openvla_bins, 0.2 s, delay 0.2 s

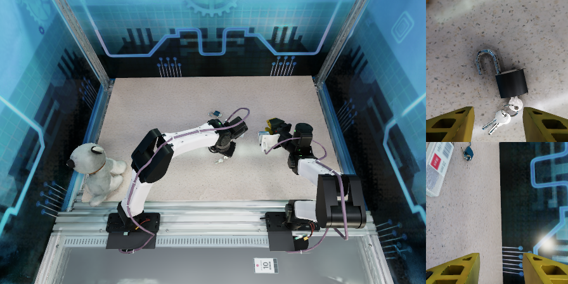R 229 -68 963, -46 -57 68, 1 -77 -63, 31. L 44 32 1009, 7 23 97, 92 37 -15, 39. Camera 946, -1 -51 -86

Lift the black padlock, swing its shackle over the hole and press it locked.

133 128 128 129 134 127 87 130 130 129 131 126 119 132
